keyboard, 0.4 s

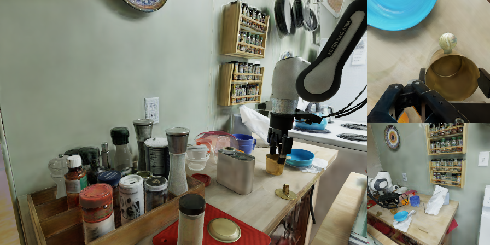R 340 265 657, 0 100 0, -6 0 -100, 69. Camera 321, 0 20 98, 100 -1 0

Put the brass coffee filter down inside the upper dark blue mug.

> a7 r38 w20 x40
